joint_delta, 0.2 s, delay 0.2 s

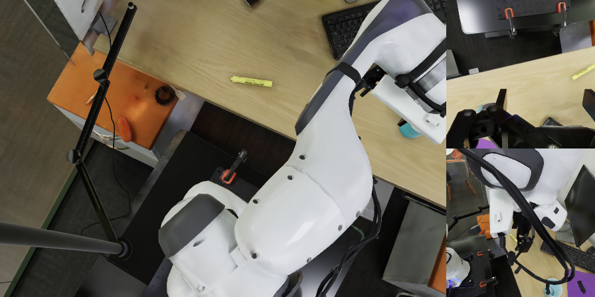R joints -6 -26 -13 -122 -2 85 -11, -127 -338 1224, 13 17 -98, 98 -15 10, 88. Camera -2 66 2156, 11 -19 -98, -87 -49 0

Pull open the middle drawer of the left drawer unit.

R517531508498496520489456
